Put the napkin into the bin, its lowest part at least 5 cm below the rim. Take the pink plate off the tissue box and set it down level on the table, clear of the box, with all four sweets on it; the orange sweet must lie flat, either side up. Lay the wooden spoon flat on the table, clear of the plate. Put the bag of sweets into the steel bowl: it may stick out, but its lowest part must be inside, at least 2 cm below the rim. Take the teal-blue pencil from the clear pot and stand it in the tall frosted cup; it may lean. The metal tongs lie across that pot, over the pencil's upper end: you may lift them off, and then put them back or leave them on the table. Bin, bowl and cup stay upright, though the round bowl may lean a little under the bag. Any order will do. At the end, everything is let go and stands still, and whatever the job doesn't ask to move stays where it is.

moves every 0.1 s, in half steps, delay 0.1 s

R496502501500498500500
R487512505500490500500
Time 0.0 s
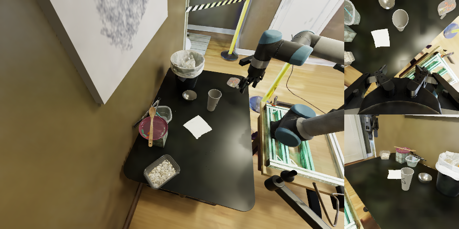C551 R599652413503600498588498548085

R471524509500478500500
R456540514500466500500
R442556515498458500500
R431570513498448500500
R425584510498442500500
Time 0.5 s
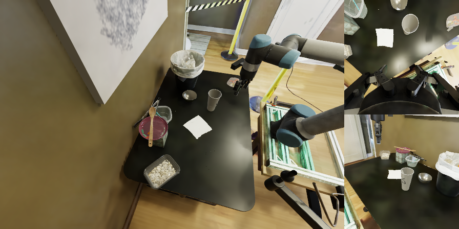C551 R590659416503600499575499566085

R419596503498434502500
R420608497498430500500
R420616486498426500500
R423622480500426500500
R429626470500424500500
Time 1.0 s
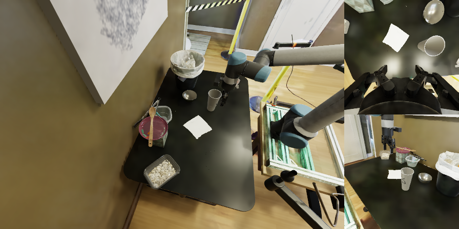C551 R571681416501600499530500595085

R438628463500426500500
R447628457498428500500
R457624453498432500500
R467616451500436500500
R477604451500442498500
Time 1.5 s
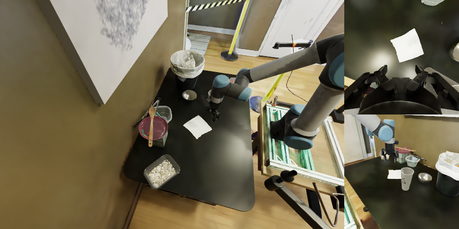C551 R556709408500600500474500596085

R486590456500450498500
R491576463500458498500
R496558470500470500500
R502538479500482498500
R506518489500492498500
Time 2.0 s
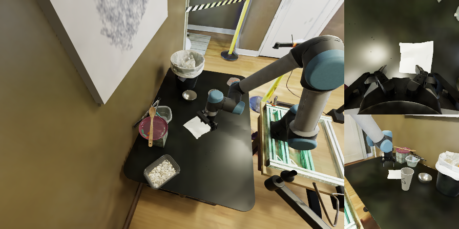C551 R552725400499600501443499582085

R507508495
R506504497
R506504497
R506504497
R504504497
R504504499
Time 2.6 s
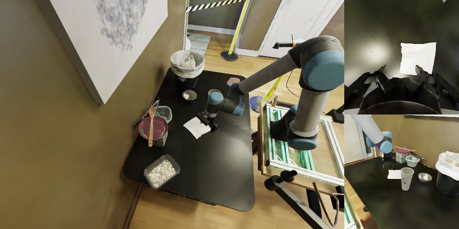C551 R552727400500600501441499581085

hold
hold
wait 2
R498534502
R497600505
R501626504
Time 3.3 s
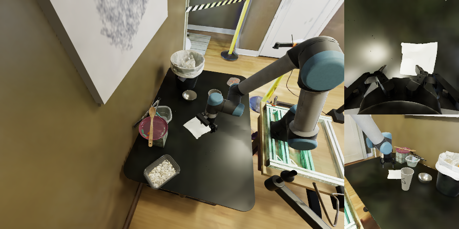C551 R553731400500600500441500581085

R502582502
R502522502
hold
hold
hold
R500498502500500500460
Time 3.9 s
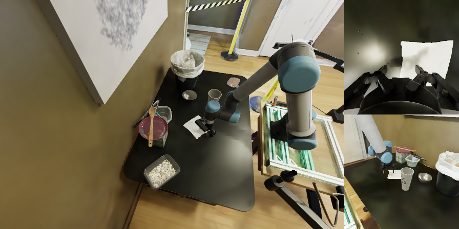C551 R553744400500600500441500581085

R500498500500500500460
R498498500500500500460
R498498500500500500460
R498498500500500500460
R498498500500500502460
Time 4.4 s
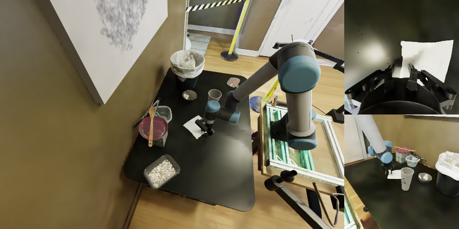C551 R553744400501600500441500581039

R498498500500500502465
R500500500500500500481
R500500500498500500491
R500500500500500500491
R498500500500500500491
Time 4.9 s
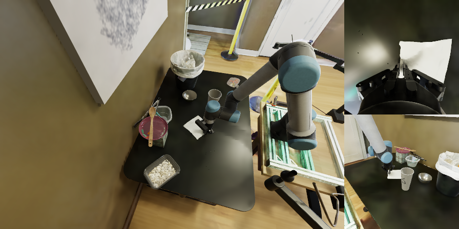C551 R553744400500600500441500581009

hold
hold
hold
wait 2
R495494505
R480476522500500502491
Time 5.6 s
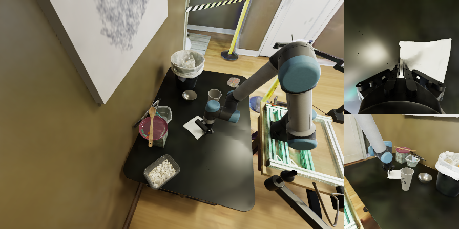C551 R553744400500600500441500581009

R460444548
R441410574503498506491
R430374596503498506491
R431344610505498507491
R440314623505500507491
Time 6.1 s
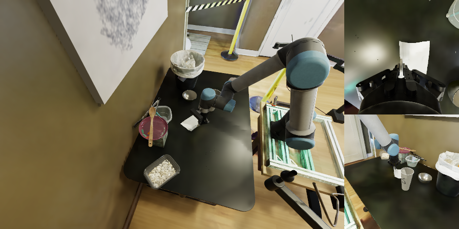C551 R542726414498600501440498580009

R456290624505498507491
R476274622505498507491
R498266612507498507491
R518268598507500507491
R535278579507500505491
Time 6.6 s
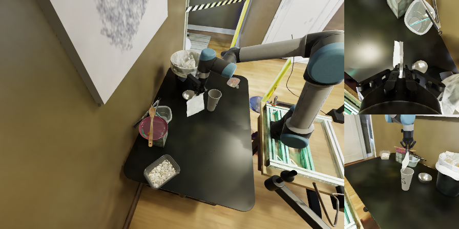C551 R535678441493600506439491579009

R546300561507500505491
R548332542507498503491
R544372528505498503491
R529420515
R516462507
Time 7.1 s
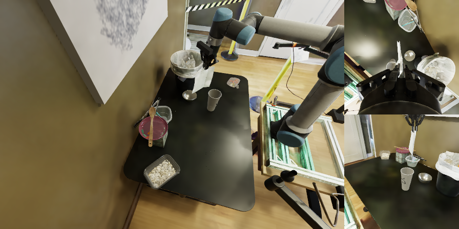C551 R544639452490599510439486578009

R504488501
R502494502
R500494500
R500494500
R500496500
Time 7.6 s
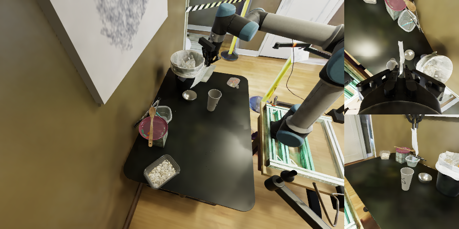C551 R546637453490599510439486578009

hold
hold
R494496511
R480486544502500502491
R462474590503500504491
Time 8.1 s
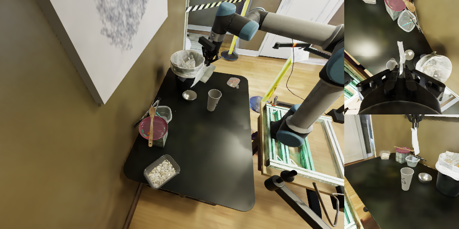C551 R545635454490599510439485578009

R446466634505498507491
R440462670505498507491
R442466694507498507491
R455474706507498507491
R467484704507498507491
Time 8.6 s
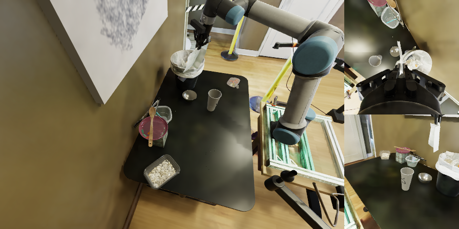C551 R533626488484597515439478576009

R481494691505498507491
R492502666505498505491
R501510628505498503491
R503512581
R501512536
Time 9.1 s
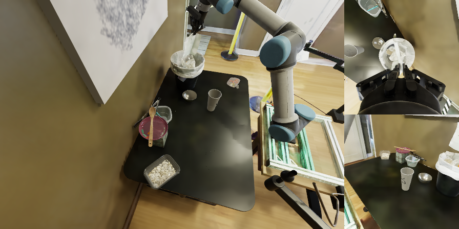C551 R530623526479596521439471574009

R500510510
R498510502
R498510502
R498510502
R500508502
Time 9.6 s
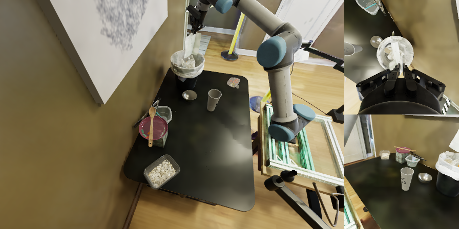C551 R530623529479596521439471574009

R500506500
R500504500
hold
hold
hold
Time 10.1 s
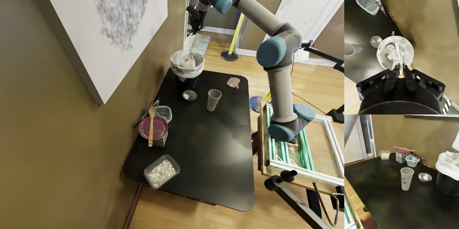C551 R530624529479596520439471574009

R497516505
R488556514502498500491
R480610526502496500491
R477658531502494500491
R478686526500494498491
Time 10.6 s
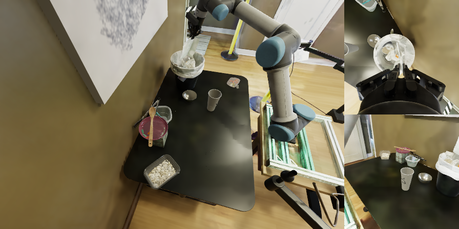C551 R529633531479595521438470573009

R487694517502494498491
R495680505502494498491
R499648496502494500491
R501598494
R501544496
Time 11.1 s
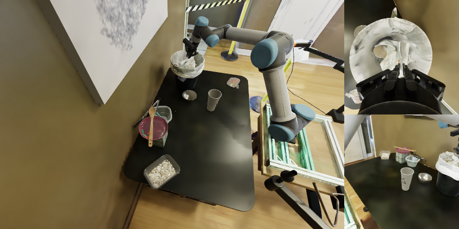C551 R526676535479595521434470569009

R500510498
hold
hold
hold
R500500498500500498540
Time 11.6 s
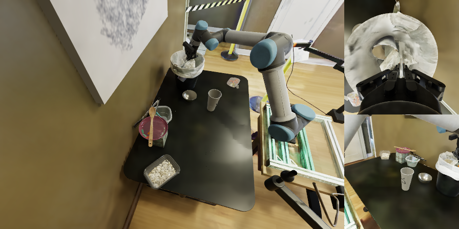C551 R526679534479595521434470569009

R500500498500500498540
R500500500500500500540
R498500500500500500540
R500500500500500500540
R500498500500500500540
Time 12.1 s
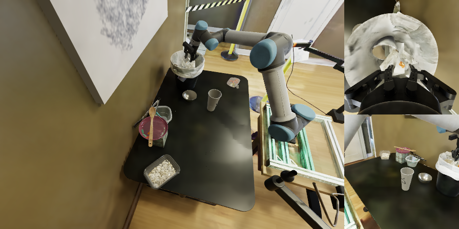C551 R526679534479596520434471569051

R500498500500500500528
R500496500500500500516
hold
hold
hold
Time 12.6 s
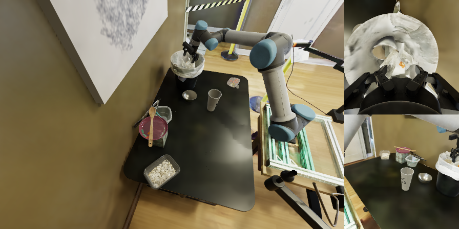C551 R526680534479596520434471569085

hold
hold
hold
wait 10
R527494505
R592482511497498496500
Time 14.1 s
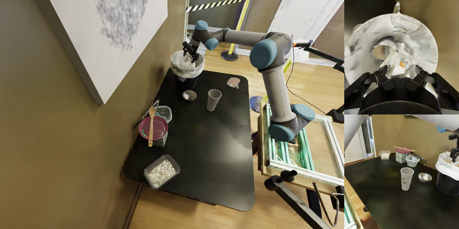C551 R526679534479596520434471569085

R669466513497496494500
R716462503495496493500
R707468488495498495500
R645480483
R567492490
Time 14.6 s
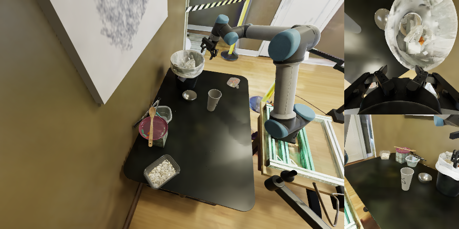C551 R564673534482597517431476569085

R518500499
hold
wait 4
R527534513497498496500
R603612542494494489500
R701708562490492479500
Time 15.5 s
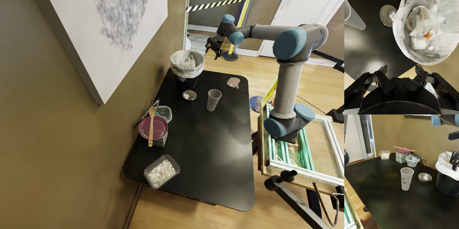C551 R573675535484597516431477568085

R663664545493494483500
R693686521489492484500
R720704492483490485500
R691674489485492486500
R649630470486492490500
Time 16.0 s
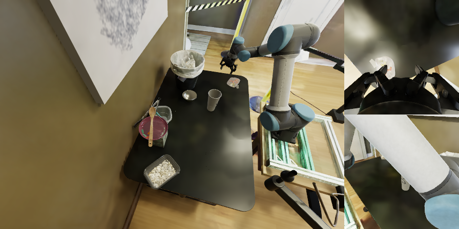C551 R619720541496600506424493565085

R602588471491494494500
R583572474491496496500
R521518494
hold
hold
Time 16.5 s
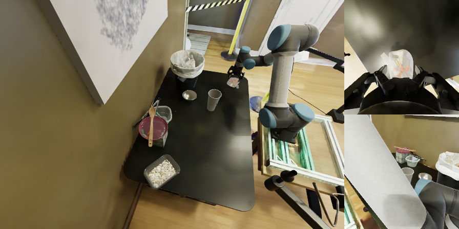C551 R636735537500600500422500562085

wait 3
R500522500
R500560502500496500500
R502574502
R502548500
R502514498
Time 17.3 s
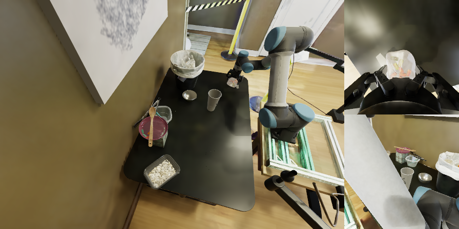C551 R636744537500600500421500561085

hold
hold
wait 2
R500500500500500500460
R500498500500500500460
R500498500500500500460
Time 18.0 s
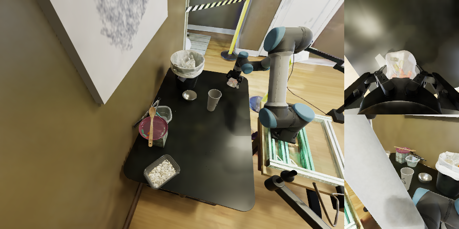C551 R636745537500600500421500561077

R500498500500500500460
R500500500500500500460
R500500500500500500460
R494496501502500500460
R481488497502504500490
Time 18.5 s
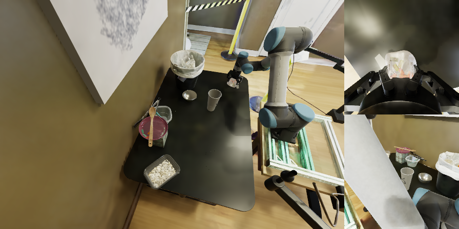C551 R636745537500600500421500561068

R460474493502510502490
R439458487503516504490
R417446483505520505490
R402434474505522505490
R388426464505526507490
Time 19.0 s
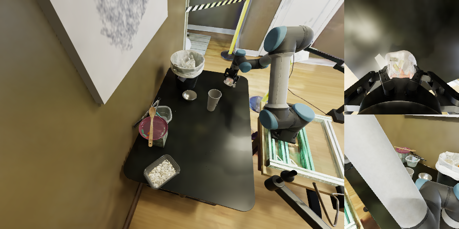C551 R625738534498600502428497569068

R378418456503528507490
R372414445504532509490
R368408435502532512490
R370406426502534512490
R373406418500532512490
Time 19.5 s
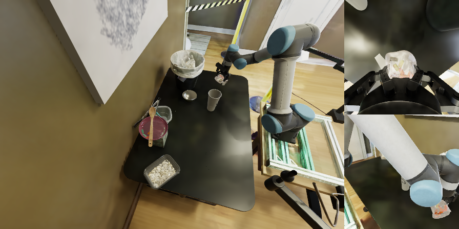C551 R597720522492600506447491584068

R380410411500532512490
R387412405499530514490
R397418405498530513490
R409424407496528513490
R422432411496524511490
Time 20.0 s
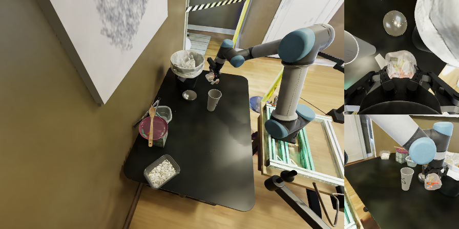C551 R572700502484598508471488595068

R436442418496520509490
R446452431497516507490
R462464448497514507490
R476476468499508504490
R489488484
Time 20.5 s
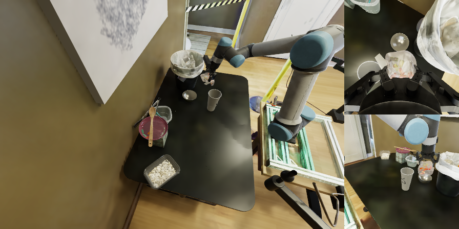C551 R559689487479598508486489598068

R495496493
R497496496
R497496496
R497496496
R497496496
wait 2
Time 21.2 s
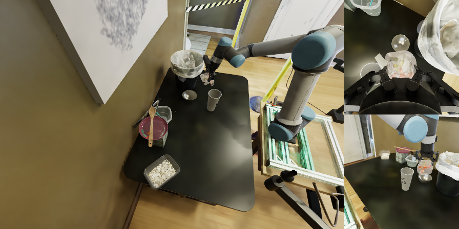C551 R559688486479597508487489599068

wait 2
R496502501500502500490
R486506501500508502490
R472514501501518504490
R458524504501526504490
R447532502501534506490
